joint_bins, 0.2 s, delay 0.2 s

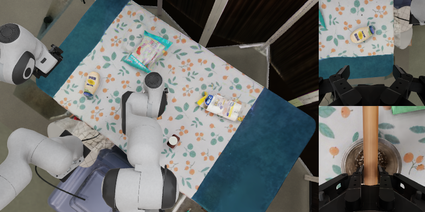R joints 36 28 -1 -119 1 146 118, 482 88 68, 0 0 -100, -78 63 0, 25. L joints 14 -40 21 -151 14 112 70, 275 462 318, 0 0 -100, -100 0 0, 85. Camera 309 -86 1367, 11 9 -99, 64 -77 0

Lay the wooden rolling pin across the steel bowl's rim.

128 128 128 127 128 128 128 164 128 128 128 128 128 128 128 255
